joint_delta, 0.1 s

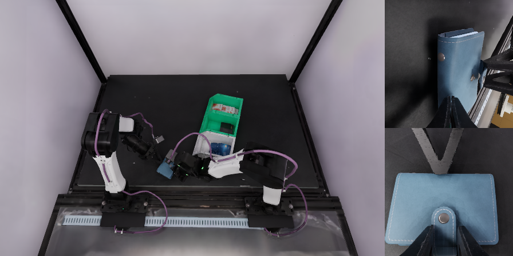R joints 71 106 48 11 5 7, 163 102 37, 32 61 -72, 88 -47 -1, 19. L joints -2 112 51 -58 47 37, 194 174 29, -36 -72 -60, -27 -54 80, 0. Camera -182 -3 965, 51 3 -86, 2 -100 -2

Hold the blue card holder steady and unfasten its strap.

R509503389734526494488 L494507498512482501500
